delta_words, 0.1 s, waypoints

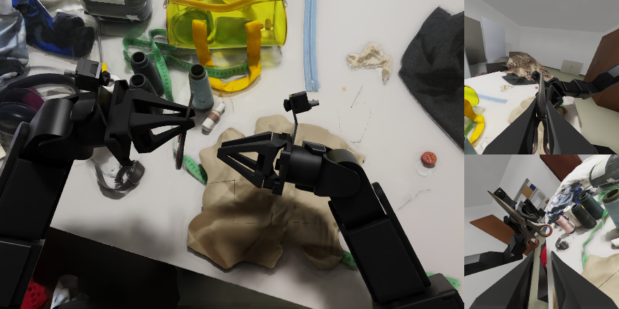R -14 452 181, -98 1 22, 15 76 63, 28. L -67 383 200, 100 -6 6, 5 -16 -99, 15. Camera 632, -1 93 36, 100 1 0

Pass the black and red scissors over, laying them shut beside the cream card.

R left 2 away 7 tipaway 6 cw 2 tipright 9 open 12 L left 60 down 35 near 5 ccw 1 tipleft 12 close 15
